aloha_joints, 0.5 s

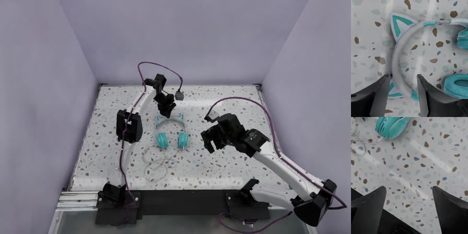R joints 39 62 59 -47 2 2, 217 -134 204, 52 38 -77, 59 -81 0, 75. L joints -20 144 137 -72 32 55, 457 72 84, -3 -55 -83, -97 -17 15, 41. Camera -152 42 965, 55 -1 -83, -1 -100 0
[-0.348, 2.508, 2.384, -1.258, 0.550, 0.958, 0.47, 0.682, 1.081, 1.034, -0.819, 0.034, 0.039, 0.86]

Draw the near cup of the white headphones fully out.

[-0.329, 1.937, 1.770, -1.002, 0.528, 0.798, 0.48, 0.682, 1.081, 1.034, -0.819, 0.034, 0.038, 0.89]
